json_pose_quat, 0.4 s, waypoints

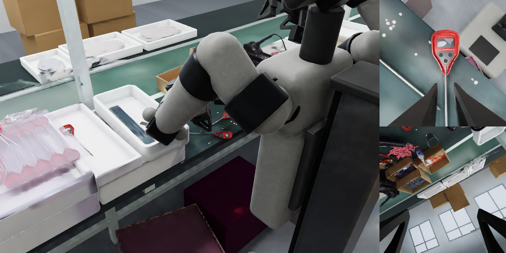R 277 -254 434, 77 3 -63, 30 86 41, 89. L 405 -137 36, -34 -32 -89, -69 72 1, 22. Camera -298 552 726, 63 -53 -57, -65 -76 0
{"right": {"position": [0.277, -0.254, 0.434], "rotation": [0.410, 0.234, 0.873, 0.126], "gripper": 0.089}, "left": {"position": [0.405, -0.137, 0.036], "rotation": [0.223, 0.364, -0.900, 0.087], "gripper": 0.022}}

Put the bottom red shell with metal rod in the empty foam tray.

{"left": {"position": [0.406, -0.138, 0.014], "rotation": [0.224, 0.364, -0.900, 0.088], "gripper": 0.023}}
